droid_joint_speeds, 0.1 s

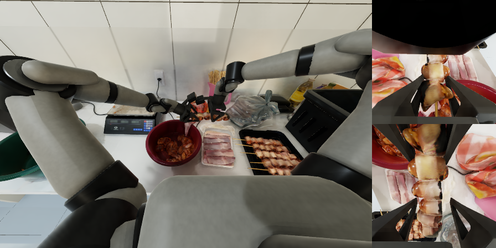R joints 38 160 76 -113 76 40 -53, 496 -83 166, -1 11 -99, 100 0 -1, 71. L joints 46 155 57 -116 99 -17 -39, 490 -1 163, 2 -87 -50, -100 -2 0, 45. Torso joints 705. Base. Camera 64 62 539, 70 -1 -71, 0 -100 1

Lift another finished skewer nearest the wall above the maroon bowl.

[-0.08, -0.40, -0.34, -0.20, -0.31, -0.18, -0.13, 0.00, -0.06, -0.32, -0.29, -0.04, -0.21, 0.00, -0.20, 0.57, 0.000, 0.000, 0.000, 0.00]
